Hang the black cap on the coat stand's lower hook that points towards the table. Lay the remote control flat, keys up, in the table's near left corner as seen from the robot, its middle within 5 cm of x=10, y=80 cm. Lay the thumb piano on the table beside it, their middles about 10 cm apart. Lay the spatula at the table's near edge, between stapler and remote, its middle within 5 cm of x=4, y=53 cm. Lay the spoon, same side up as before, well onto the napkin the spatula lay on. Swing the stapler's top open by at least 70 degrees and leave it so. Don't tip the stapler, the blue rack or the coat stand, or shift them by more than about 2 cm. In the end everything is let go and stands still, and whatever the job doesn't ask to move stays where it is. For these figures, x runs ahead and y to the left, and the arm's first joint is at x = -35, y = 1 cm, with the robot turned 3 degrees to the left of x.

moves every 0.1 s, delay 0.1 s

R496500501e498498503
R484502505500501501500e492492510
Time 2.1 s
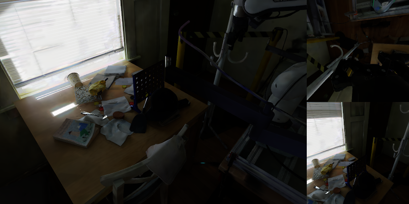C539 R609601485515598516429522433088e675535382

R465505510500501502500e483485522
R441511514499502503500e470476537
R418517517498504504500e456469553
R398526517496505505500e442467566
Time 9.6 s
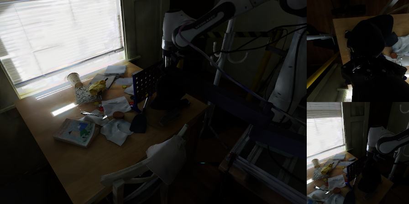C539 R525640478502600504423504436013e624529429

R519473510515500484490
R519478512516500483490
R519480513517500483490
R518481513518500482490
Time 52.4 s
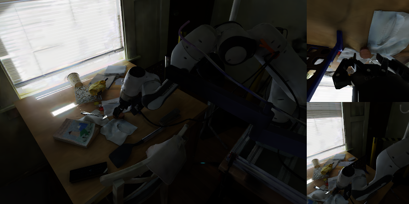C539 R456688450467592522446501416079e576570423

R490514505
R492511504
R493509504
R493509503
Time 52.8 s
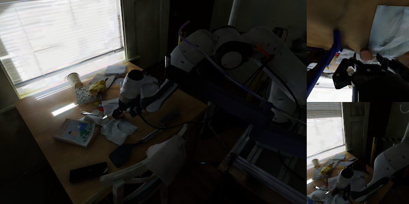C539 R454692451467592523446501416079e574574423

R493509503
R494508503
R495506503
R496503502
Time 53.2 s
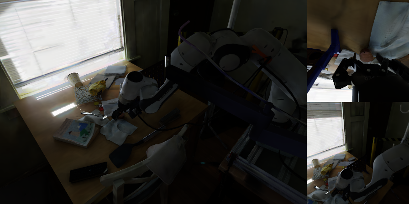C539 R453694452467592523446502416079e573576424

R496501502
R497500501
R497500501499500501460
R498501501499500501460
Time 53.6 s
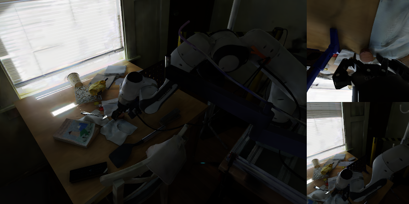C539 R452694452467592523446501416075e573577424

R499501500499500501460
R500501499499500500460
R500501499499499500460
R500501498499499500460
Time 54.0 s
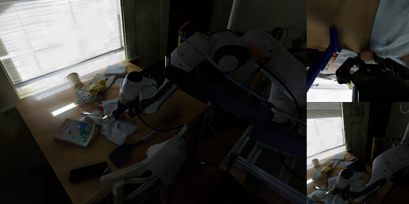C539 R452695453466591522445500416053e573578424

R500501498500499500460
R501501498500499499460
R501501499
hold
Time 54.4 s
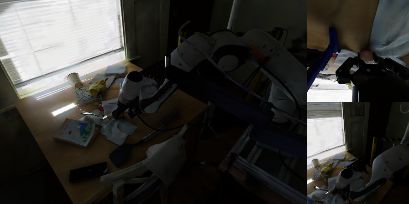C539 R452695452466591522446500416053e573578425

hold
hold
hold
hold
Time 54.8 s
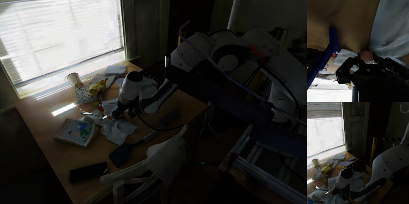C539 R452695452466591522446500416053e573577424

hold
R501481498
R501461497
R501455484500496500490
R503453471500492500490
R507464473500492499490
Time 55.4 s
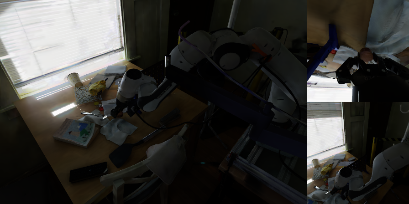C539 R449687449464591520449499414053e574575424

R511478466501491499490
R512488463501489499490
R512493459502488499490
R508493454502487500490
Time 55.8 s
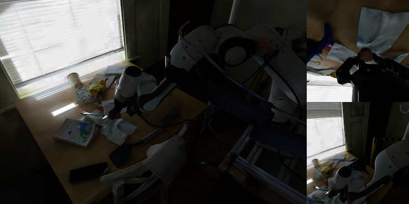C539 R450684437464592515458498409053e575571422

R505491453502486501490
R503490456502486501490
R499490457502485501490
R495491459502485501490
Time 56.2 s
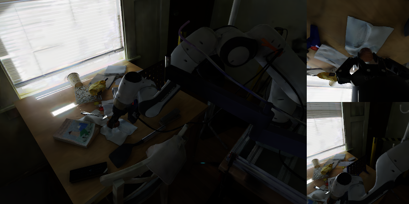C539 R449685423463592510471498404053e575571419

R492491462503486502490
R485493462503486502490
R479495462503486502490
R476498463503486502490
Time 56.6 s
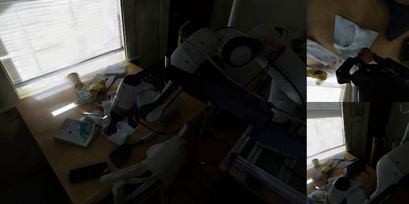C539 R447684410461592504485498401053e574572418

R472500463503486501490
R469501463503486501490
R467501465503486501490
R467505466503488502490
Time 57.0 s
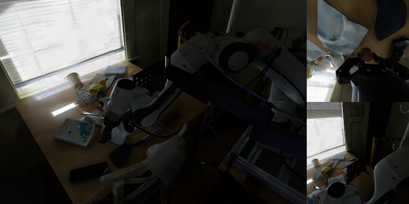C539 R441684398461592498499498400053e572579416

R470508469502490502490
R473510472502492502490
R479507480502494502490
R483509485503496502490
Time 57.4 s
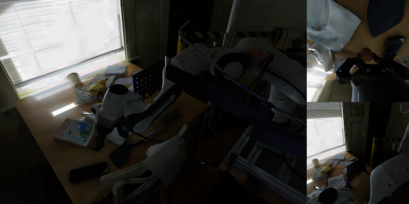C539 R435687390462592495508497400053e569588414

R487509489503498502490
R490509490503499502490
R491508490503499502490
R492506491503499502490
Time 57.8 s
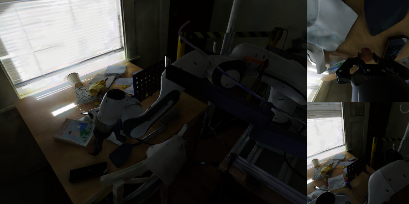C539 R433691387461592494509497400053e568595412

R493505493503499502490
R494504495503500502490
R495504497503500501490
R495504497503500501490
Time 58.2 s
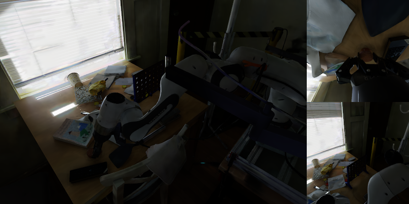C539 R432694386461592494509497400053e567598411

R495501497503499501490
R496500497503499501490
R498500496503499501490
R498500496503499501490
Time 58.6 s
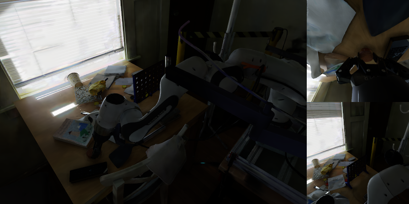C539 R431694386461592494509497400053e567600411

R499500496503499501490
R499500496503499501490
R499500497503499501490
R499500499503500501490
hold
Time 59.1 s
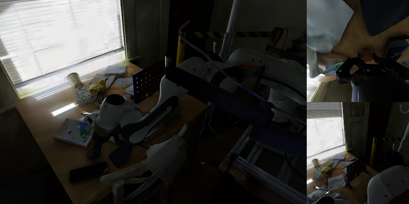C539 R431694385461592494510498401053e567600410

hold
hold
hold
hold
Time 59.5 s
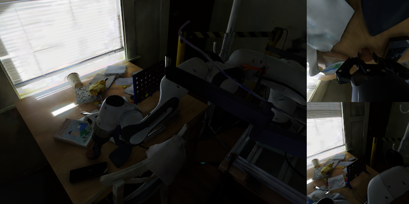C539 R431694385460592496511500401053e567600410

hold
hold
hold
hold
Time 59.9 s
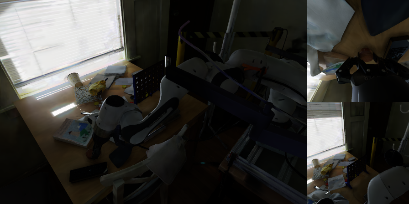C539 R431694386460592496509500400053e567600410

hold
R500499499500500500522
R500499499500500500522
R500499499500500500522
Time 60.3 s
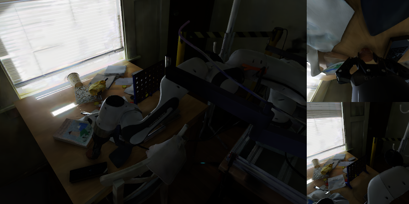C539 R431694386460592496509500400061e567600410

R500499499500499500514
R507483503500501501500
R514467507500502501500
R516465522500508502495
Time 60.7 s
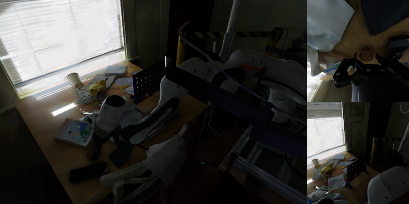C539 R430693386458591497508500400075e568597410

R519466536500514503495
R519475548501517503492
R519485553501517503495
R519491543500514502500
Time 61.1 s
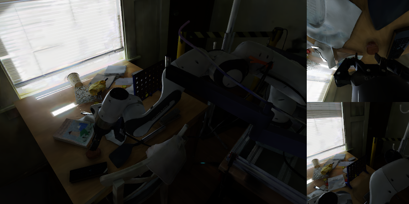C539 R431685397454589504493501400065e569589412

R517493540500511502500
R516493540499510501500
R514492539500509501500
R513491542499508501500
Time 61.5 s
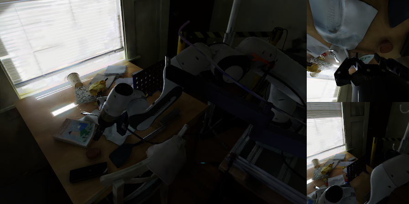C539 R432684410452587510482502402065e570584414

R513491545499508501500
R512491544499507501500
R512492546499507501500
R512492545498506501500
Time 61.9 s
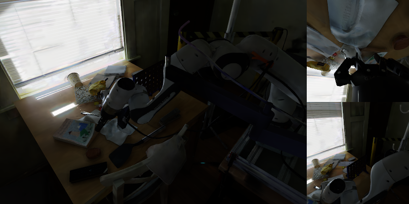C539 R433683424451586515474502403065e570583417

R512492542498505501500
R512494530498504500500
R511494525498503500500
R511494519498503500500
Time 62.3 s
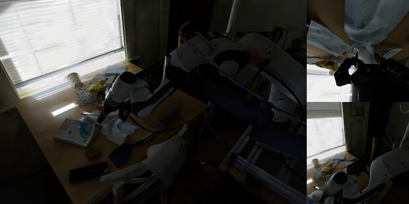C539 R433682436451585518469502405065e571582421

R510494517498502500500
R510495516498502500500
R510495514
R510495512498502500500
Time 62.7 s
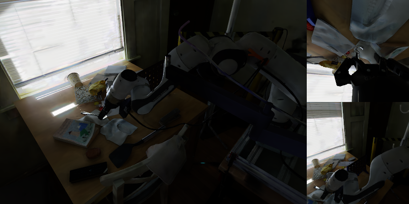C539 R433681441450585519467502406065e571582423

R510495511
R510496510
R510496509
R509496508498501500500
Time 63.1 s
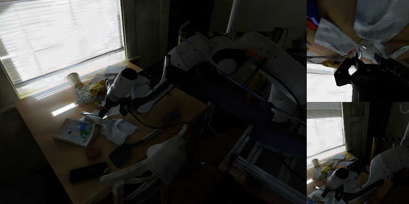C539 R433681444450584520466502406065e571582424

R509496505
R509496502
R509497500
R509497500
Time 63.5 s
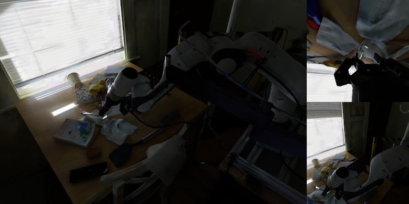C539 R433680446450584520465502406065e571582425

R509497500
R509498500
R508499500
R506500499
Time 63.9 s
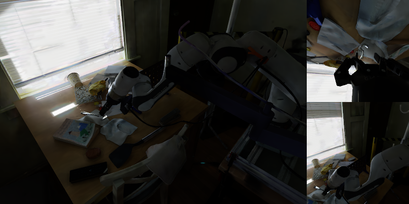C539 R435679446450584519464500407065e572580425

R504501498
R501501498
R499501498
R498501498
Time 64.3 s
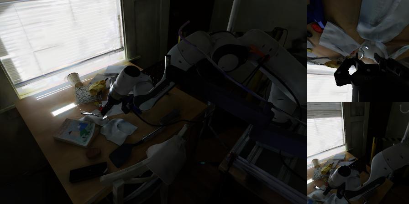C539 R436679446451585519464500407065e572578425

R498501499
R498501500
R498501501
R498501501
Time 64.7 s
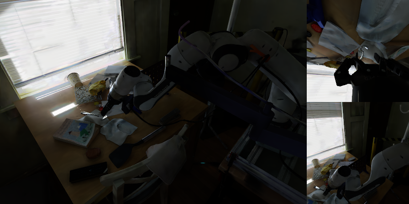C539 R436680445451585518465500406065e572578425

R498501501
R498501500
R498501500
R498501500
R498501500
R498501500
R498501500
R498500500
R498500500
R492511502
R486522504
R482530506
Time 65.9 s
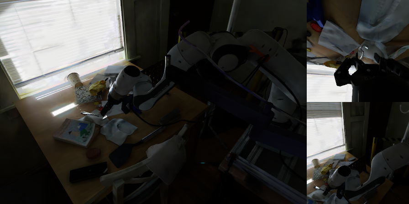C539 R435681446450585518465500406065e572581425

R481533507
R482528507
R483522507
R485516506
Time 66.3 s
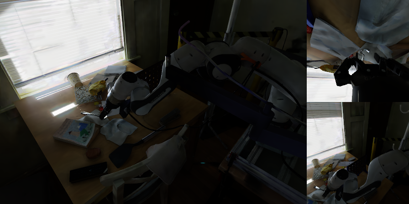C539 R431690447450585518465500406065e569591426

R487512504
R489510503
R491509502
R492509502
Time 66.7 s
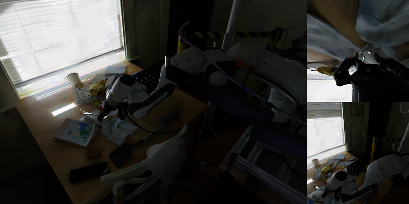C539 R428693448450584518465500406065e568598427

R492509503
R493508503
R495505502
R497503501
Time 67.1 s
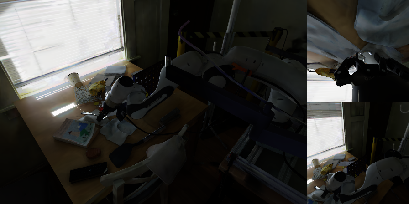C539 R427695449450584518465500406065e568602427

R498502500
hold
R499500500500500498460
R500500500500500498460
